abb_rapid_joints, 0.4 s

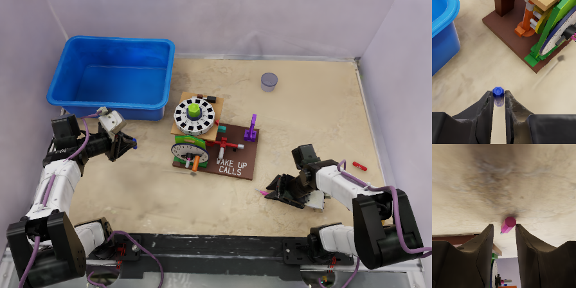R joints 13 74 26 -35 -17 118, 177 -183 16, 3 30 -95, -97 24 4, 24. L joints 15 63 35 -16 58 41, 283 245 146, 57 -72 -39, -78 -62 0, 13. Camera -158 -1 963, 47 0 -88, 2 -100 2
T_ROB_R: MoveAbsJ [13.4,73.8,26.3,-35.4,-16.7,118.3], vmax, fine, tool0;
T_ROB_R: g_MoveTo 24.1;
T_ROB_L: MoveAbsJ [15.4,63.4,34.6,-16.3,57.6,40.7], vmax, fine, tool0;
T_ROB_L: g_MoveTo 12.8;

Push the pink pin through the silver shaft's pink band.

T_ROB_R: MoveAbsJ [13.5,73.6,25.7,-35.0,-16.7,118.5], vmax, fine, tool0;
T_ROB_R: g_MoveTo 0.0;
T_ROB_L: g_MoveTo 0.0;
